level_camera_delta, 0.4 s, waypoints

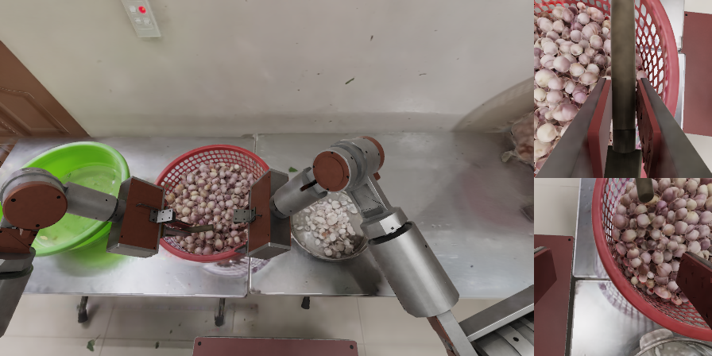R -68 555 198, -52 85 1, 1 0 100, 77. L -218 593 218, 56 83 6, 10 0 -99, 14. Camera 796, -2 85 52, 100 2 0

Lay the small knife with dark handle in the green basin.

R502498500500500500501 L397497550498461497487
